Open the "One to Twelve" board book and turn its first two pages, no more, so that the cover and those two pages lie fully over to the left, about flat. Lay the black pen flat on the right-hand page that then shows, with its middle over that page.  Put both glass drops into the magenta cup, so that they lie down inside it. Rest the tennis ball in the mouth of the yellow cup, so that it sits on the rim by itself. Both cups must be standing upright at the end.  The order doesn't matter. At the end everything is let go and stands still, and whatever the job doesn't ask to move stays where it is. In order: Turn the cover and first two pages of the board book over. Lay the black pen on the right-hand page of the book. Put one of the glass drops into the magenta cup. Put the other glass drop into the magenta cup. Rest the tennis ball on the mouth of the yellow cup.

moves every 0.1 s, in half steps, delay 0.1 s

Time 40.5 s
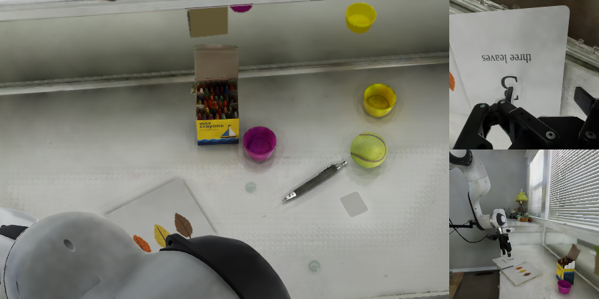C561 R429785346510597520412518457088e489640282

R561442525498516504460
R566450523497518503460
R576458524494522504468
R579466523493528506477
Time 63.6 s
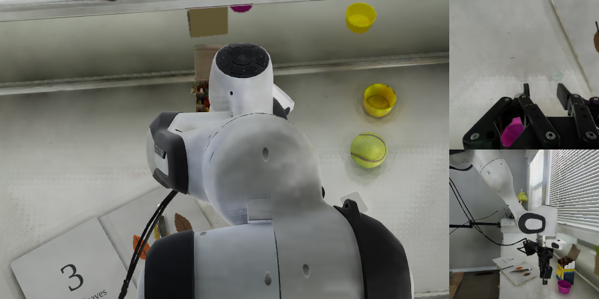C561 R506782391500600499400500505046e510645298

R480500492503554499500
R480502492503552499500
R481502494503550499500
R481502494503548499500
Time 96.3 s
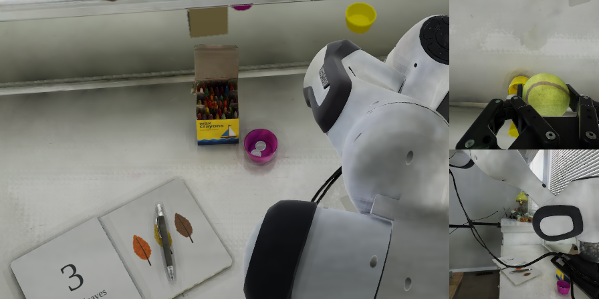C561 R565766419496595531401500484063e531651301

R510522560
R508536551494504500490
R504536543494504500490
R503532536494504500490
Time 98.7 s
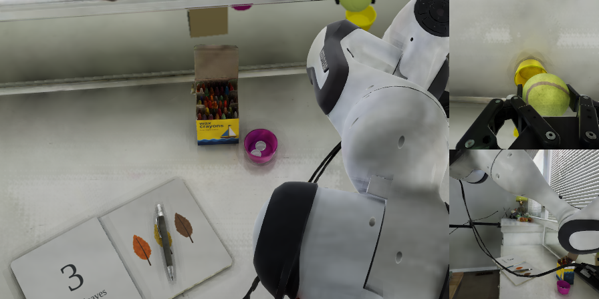C561 R567774433496595530401500486063e534664313

R508500507
R518504514
R523514518
R525526519
R519534516
R513538512
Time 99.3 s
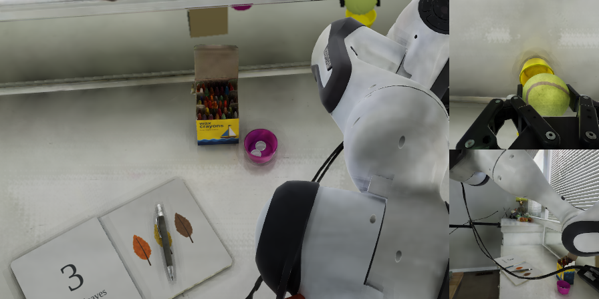C561 R569775435496595530401501487063e535666314

R509532510
R508524507
R508512507502498501525
R506504507504498500525
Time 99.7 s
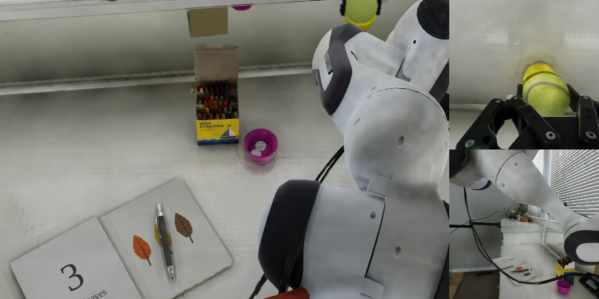C561 R570780435496596529401500487063e535670316

R507500505504498500525
R505498504504498500517
R506500502504498502508
R506500502
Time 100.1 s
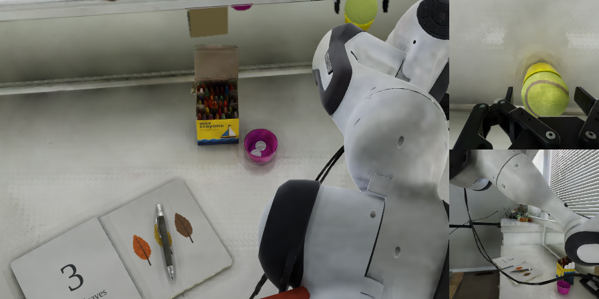C561 R570781436496596529401500487088e536670316

R506500502
hold
hold
R497502503
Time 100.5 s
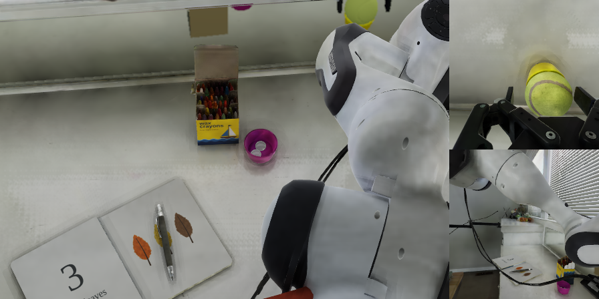C561 R571780436496595530401500487088e536670316

R496502500
R496502500
R499480493
R500458485
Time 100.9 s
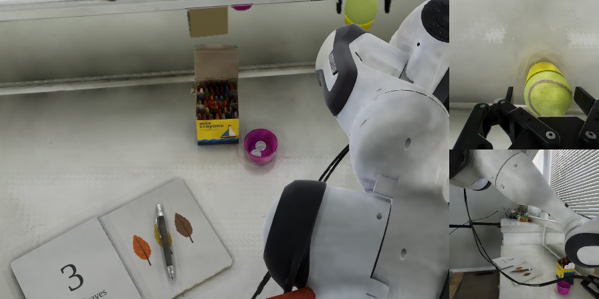C561 R571781436496595531401500486088e537670316

R500424468
R499392448
R494382431
R487384415
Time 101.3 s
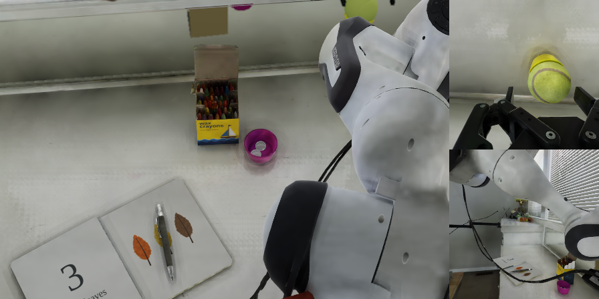C561 R572773436497594533401501486088e536666313

R482418422493500501500
R481454434493500501500
R484482448493500501500
R488498461493500501500
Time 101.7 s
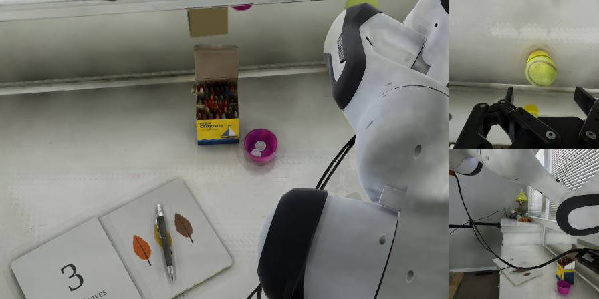C561 R572760431497594533401502486088e534657307

R491502468495500502500
R492498473
R494492478
R496488483
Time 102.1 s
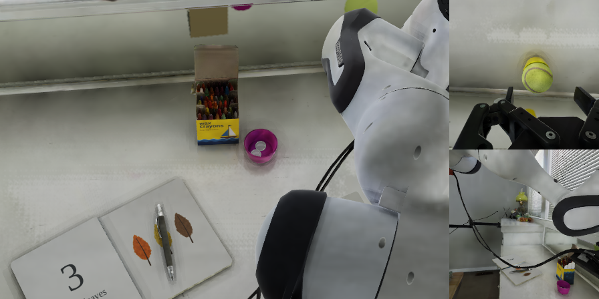C561 R571762428496595531401501486088e534656305

R498490488
R500494494
hold
R501504503
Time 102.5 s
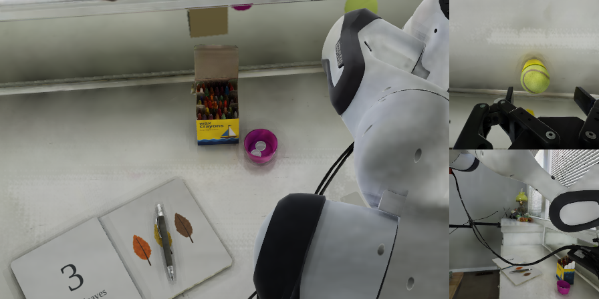C561 R571760426496595531401501486088e533654304

R500506506
R500504506
R499504508
R499504508
R499504508
R500504506
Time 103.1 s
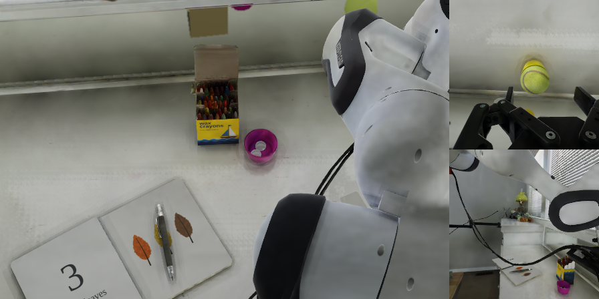C561 R570760425496595531401500486088e533654304

R501504507
R502502505
R504502506
R503500508
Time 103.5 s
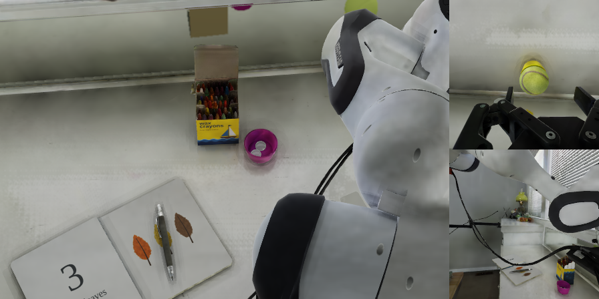C561 R570761425496595530401500486088e533654304

R503498508
R502498505
hold
hold
